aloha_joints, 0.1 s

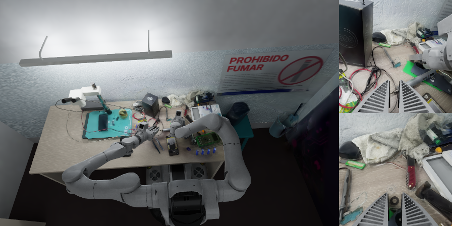R joints 12 -4 -140 -93 159 36 -52, 651 -45 18, 68 -16 -72, -23 -97 -1, 25. L joints 20 87 96 -132 -89 10 14, 534 135 94, 64 -49 -59, -46 -86 21, 18. Camera -146 49 1367, 53 -1 -85, -6 -100 -2
[0.355, 1.527, 1.673, -2.301, -1.547, 0.172, 0.246, 0.15, 0.217, -0.061, -2.447, -1.617, 2.775, 0.623, -0.901, 0.21]

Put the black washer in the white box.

[0.355, 1.527, 1.673, -2.301, -1.547, 0.172, 0.246, 0.15, 0.216, -0.061, -2.448, -1.617, 2.773, 0.625, -0.902, 0.18]
